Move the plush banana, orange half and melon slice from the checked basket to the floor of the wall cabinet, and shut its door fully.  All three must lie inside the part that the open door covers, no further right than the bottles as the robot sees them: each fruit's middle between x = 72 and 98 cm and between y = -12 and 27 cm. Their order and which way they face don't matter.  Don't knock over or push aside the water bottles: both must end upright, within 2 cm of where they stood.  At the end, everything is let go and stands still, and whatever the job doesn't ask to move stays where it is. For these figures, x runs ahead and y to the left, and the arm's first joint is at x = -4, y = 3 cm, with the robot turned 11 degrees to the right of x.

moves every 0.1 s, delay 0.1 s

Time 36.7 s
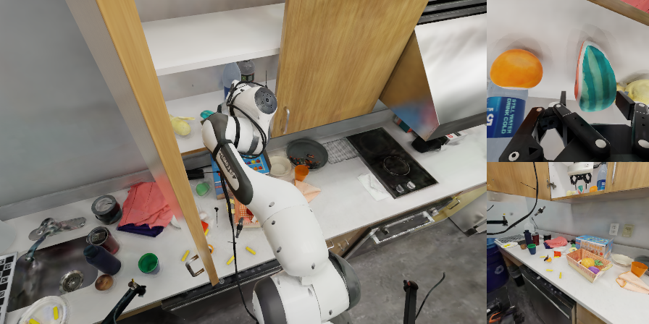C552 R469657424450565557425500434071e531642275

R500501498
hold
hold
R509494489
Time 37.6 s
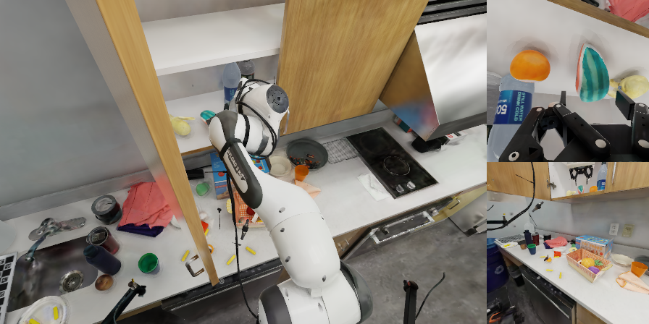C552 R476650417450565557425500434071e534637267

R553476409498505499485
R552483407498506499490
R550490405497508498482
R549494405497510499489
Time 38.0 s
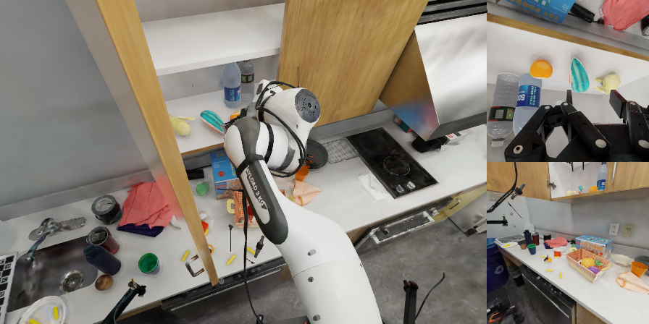C552 R490639396452566558423501436056e540630245

R548496405497512499480
R549497406497513498489
R549497406497513498480
R548497407497514498488
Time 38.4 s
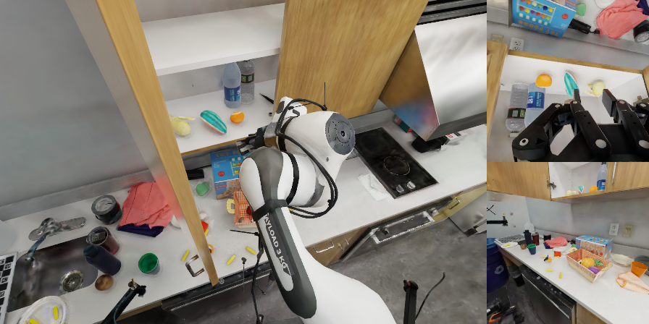C552 R501634371457567560419500442036e543630220

R545496407497515498481
R543496407497516498488
R538496407498516498483
R533495408498517498490
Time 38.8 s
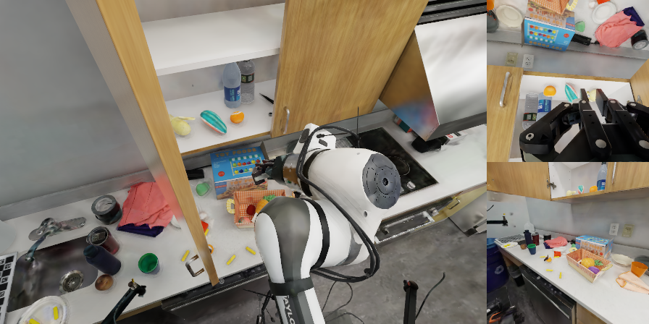C552 R511630345464570562414499450017e544637197

R526495408498518499487
R520495409498519499494
R511496410499521498493
R504496412499522498500
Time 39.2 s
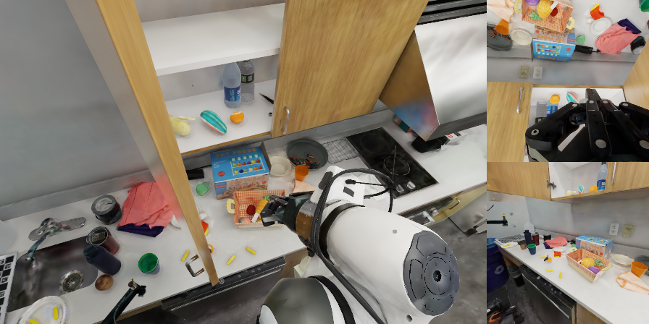C552 R516626317471572564408499460003e542649178

R494496415499523498500
R487495418499524499500
R478492423500526499500
R471490428501527499500
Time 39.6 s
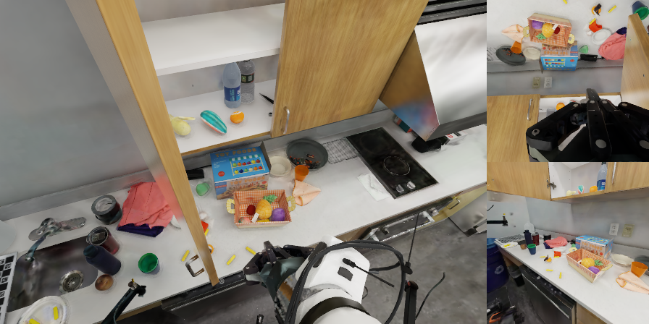C552 R510625290483574565403500475001e535663167

R460489439504529499500
R451489449505530500500
R440490466507532500500
R432490480508532501500
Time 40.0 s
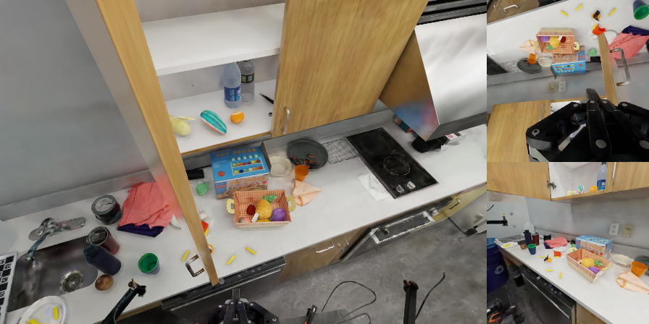C552 R494625270500573569400502498001e524672163

R430489505510531501500
R431488525510531501500
R446486549510528501500
R458484565509524501500
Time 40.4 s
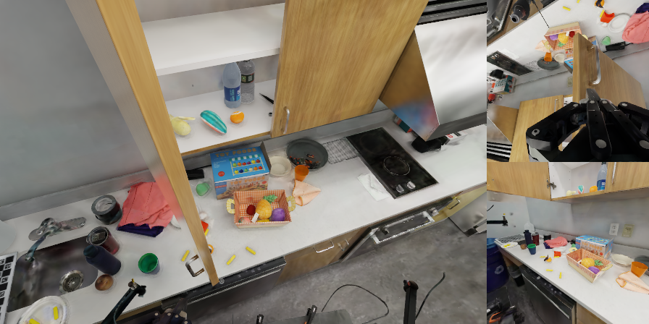C552 R471626270522566572403504526001e506674169

R481482567507517503500
R496480562506512504500
R507479546505506505500
R511480531504502506500
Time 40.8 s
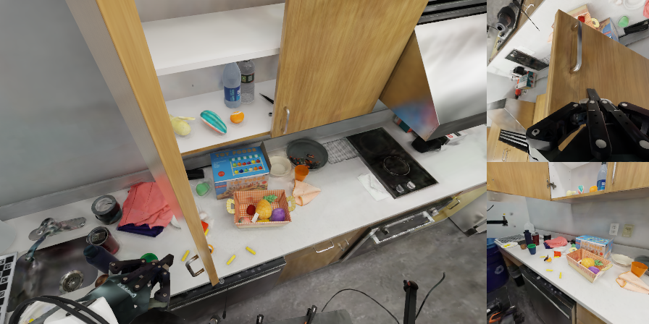C552 R464627289538562569410506544001e491673182

R507481515504500505500
R504483507504499505500
R502485503505500504500
R501485501505500503500
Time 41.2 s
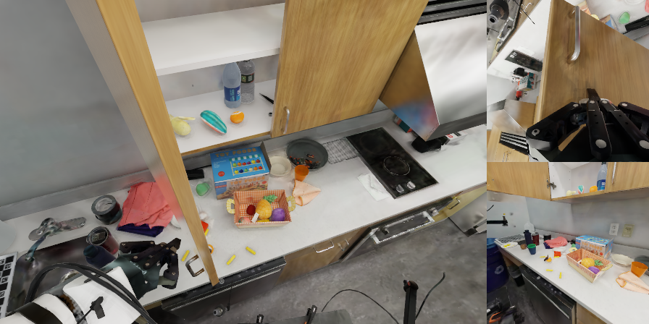C552 R466626295537563568411505545001e490670185

R501486500505500503500
R501486500505500503500
R502488500504500503500
R503491500502500502500
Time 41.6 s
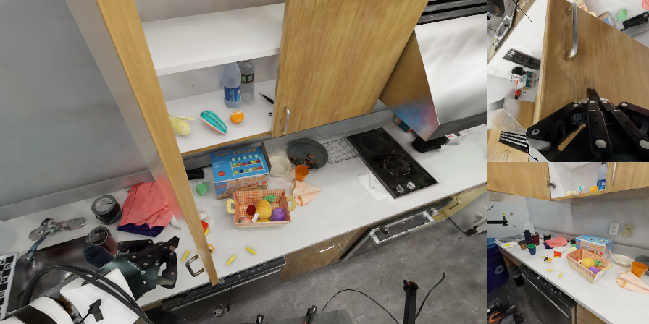C552 R466624295536562570410502544001e491670185

R504495501
R503498501
R502499501
hold
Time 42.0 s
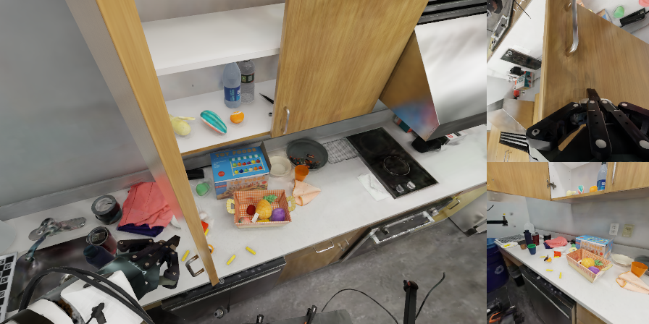C552 R467622295534562571410500544001e492668184

hold
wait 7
R505501503
R510500506
R515501509
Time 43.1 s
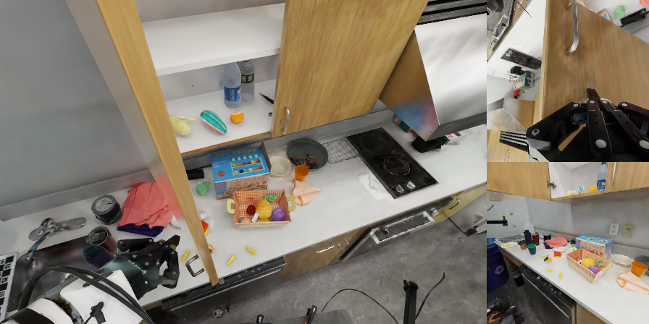C552 R467622295535562571410500544001e492668184

R518500512500499500500
R522500515501497500500
R525500516501495500500
R530501519501494499500
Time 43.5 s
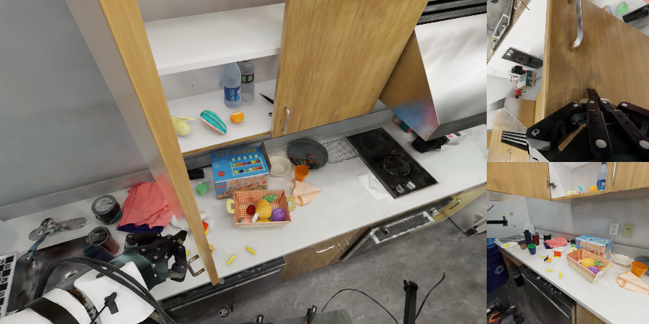C552 R470622298535561571410500545001e493668184

R535502521501492499500
R540503525501491499500
R544503529501490499500
R548504536502489499500
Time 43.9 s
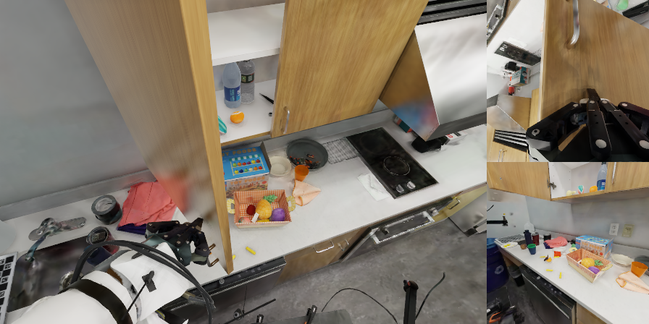C552 R478621305531560574408500539001e495667182

R550504542502488499500
R550505549502487499500
R550505553502486499500
R546505556502485500500
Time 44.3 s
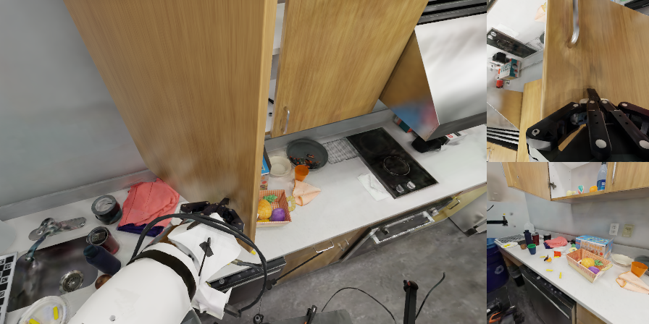C552 R492620317526557578405501531001e499664181

R543505558502485500500
R537505561502484501500
R532505563502484501500
R528504565502484502500
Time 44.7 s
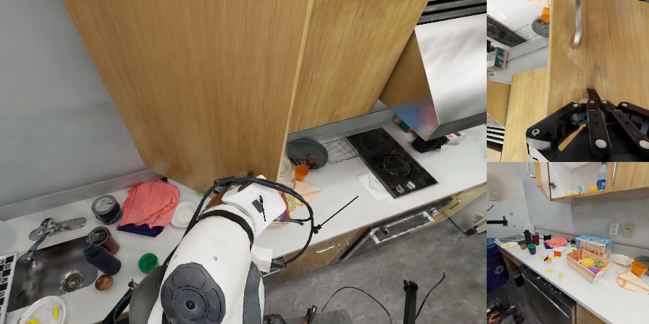C552 R504621335518555582402502520001e505656185

R525504566502484502500
R520503568502484502500
R517502570502484502500
R512500571502485503500
